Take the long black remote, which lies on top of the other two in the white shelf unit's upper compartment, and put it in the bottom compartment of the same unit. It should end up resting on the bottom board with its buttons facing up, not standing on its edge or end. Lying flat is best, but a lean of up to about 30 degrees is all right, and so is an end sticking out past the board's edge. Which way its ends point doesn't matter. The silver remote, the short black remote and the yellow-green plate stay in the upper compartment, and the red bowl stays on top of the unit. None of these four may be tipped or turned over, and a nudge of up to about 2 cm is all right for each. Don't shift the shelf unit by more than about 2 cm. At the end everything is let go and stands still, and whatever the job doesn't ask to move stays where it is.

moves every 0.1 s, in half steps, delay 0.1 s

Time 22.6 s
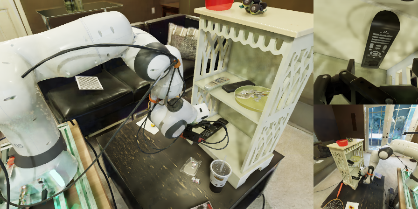C536 R560681442552576540427515567085e487551383

R462454448488504508500
R475478461492504505500
R485490469493504504500
R494494475494504502500
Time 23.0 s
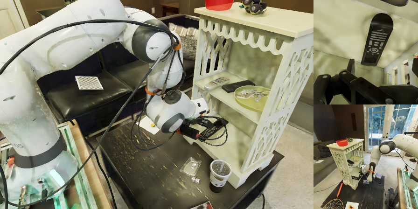C536 R555676438549578538426514566085e487540382

R499494479494504502500
R502492485496504500500
R500492493
R499496498
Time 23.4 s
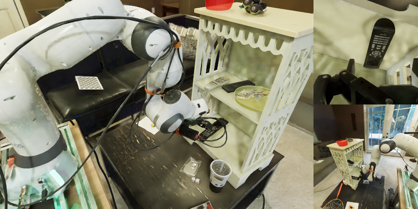C536 R555675435550579536428515568085e487539382

hold
hold
R500504500
R502504499
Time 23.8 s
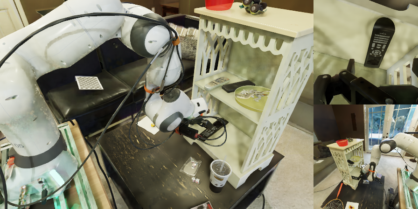C536 R555675435550579535428515567085e486538383

R502504499
R503504501
R501504502
hold
